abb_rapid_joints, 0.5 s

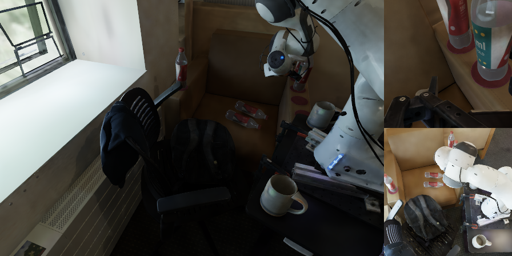R joints 6 56 -55 -122 -119 166 24, 311 -521 49, -5 -86 -51, -95 19 -24, 88. Camera 119 683 588, 43 -63 -65, -82 -57 1
MoveAbsJ [6.3,55.6,-54.7,-121.7,-119.5,165.9,23.7], vmax, fine, tool0;
g_MoveTo 88.2;

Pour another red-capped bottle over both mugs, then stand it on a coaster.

MoveAbsJ [-13.5,62.0,-28.1,-107.9,-82.9,160.2,17.4], vmax, fine, tool0;
g_MoveTo 87.8;
